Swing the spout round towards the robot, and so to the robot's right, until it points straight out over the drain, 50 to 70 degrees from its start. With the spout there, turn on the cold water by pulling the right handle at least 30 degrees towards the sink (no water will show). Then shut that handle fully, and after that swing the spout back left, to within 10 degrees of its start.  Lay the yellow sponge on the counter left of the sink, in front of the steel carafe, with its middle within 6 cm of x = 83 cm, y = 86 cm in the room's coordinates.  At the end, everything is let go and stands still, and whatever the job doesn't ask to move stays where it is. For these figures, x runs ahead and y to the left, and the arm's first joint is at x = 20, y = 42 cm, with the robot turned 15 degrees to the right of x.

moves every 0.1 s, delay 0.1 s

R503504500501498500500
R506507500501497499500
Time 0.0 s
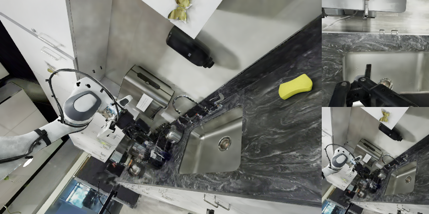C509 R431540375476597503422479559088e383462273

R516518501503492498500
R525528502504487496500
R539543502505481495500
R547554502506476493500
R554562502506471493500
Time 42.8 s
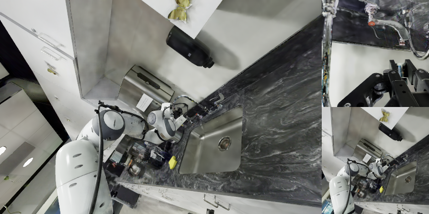C509 R451583493513557581402497519020e426494353

R505499536500498496490
R505499530500498496490
R504499521499498497490
R503499514499499497490
R502499510499499496490
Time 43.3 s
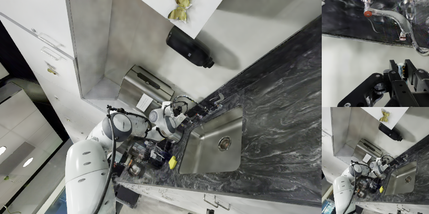C509 R452583502513556582402497518019e425500358

R502499507499499496490
R501499506499498496490
R501499505499498497490
R501499504499498497490
R500499503499499497490
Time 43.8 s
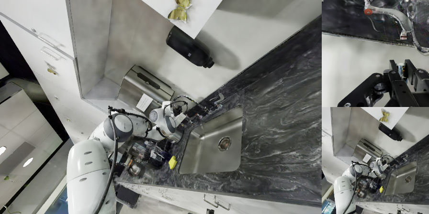C509 R452583503514556582402498518019e424501359

R500499502
hold
hold
hold
hold
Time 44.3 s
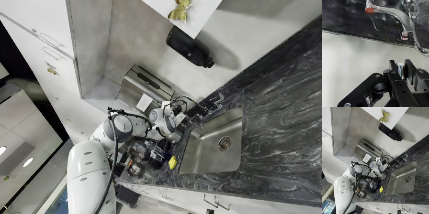C509 R452583504515556581402500518020e423501360

R500499502500499500540
R500499503500499500540
R499499498499500501540
R498501491499501503540
R496504475497503504540
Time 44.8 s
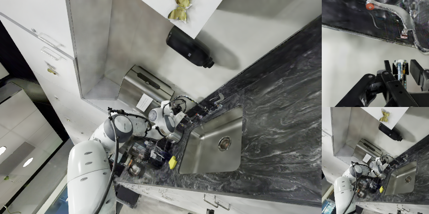C509 R452582505514556582401503515040e423501359

R494504460496504505540
R491503444494504505534
R489500431493505505525
R490497430494506505516
R491496431495506505508
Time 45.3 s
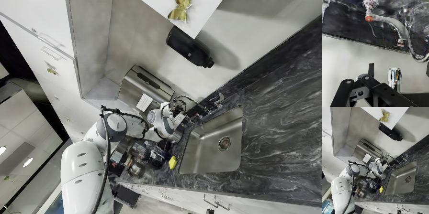C509 R450584497514560579401504514084e422496356

R493497441496506505500
R495498450497506505500
R496499462499506505500
R497499470500506505500
R499500475501506505500
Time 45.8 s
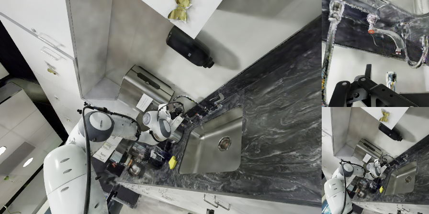C509 R448583486514564575401505515087e420487350

R500500478501506505500
R500499480501506505500
R500499480501506505500
R499501481501505505500
R497504484500503504500
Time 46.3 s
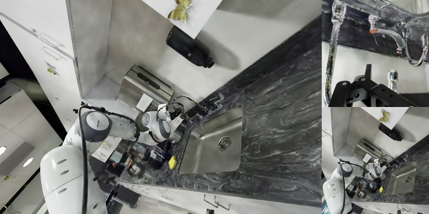C509 R449582483515563576402503518087e420485349

R495507488499502503500
R494507494
R495505499
R498503502
R500501503
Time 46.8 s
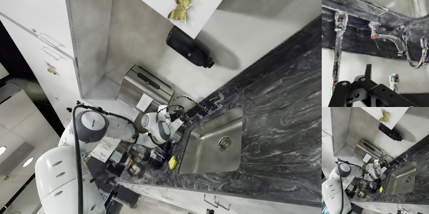C509 R448583479515565575402500520087e420483347

R501500503
R501500503
R501500503
R501500503
R501500503
R501500503
R501500503
R501500503
R501501503
R501501502
R500502502
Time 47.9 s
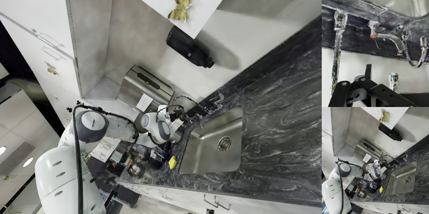C509 R448582479515564575402500520087e420483347

R500503501
R500502501
hold
hold
hold
hold
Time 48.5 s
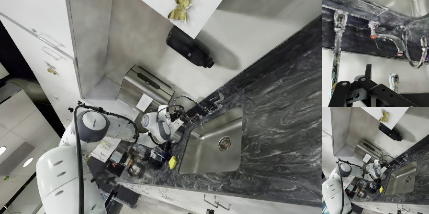C509 R448583480515564575402500520087e420484347

hold
hold
hold
hold
hold
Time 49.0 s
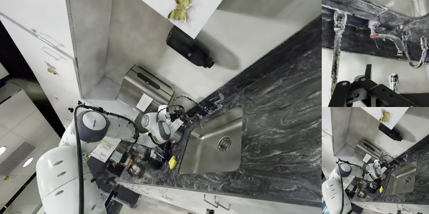C509 R448583480515564575402500520087e420484347

hold
hold
hold
hold
hold
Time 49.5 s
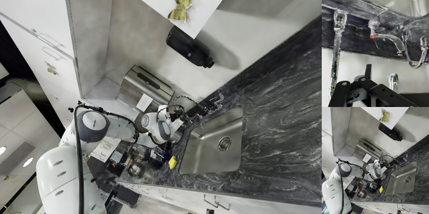C509 R448583480515564575402500520087e420484347

done
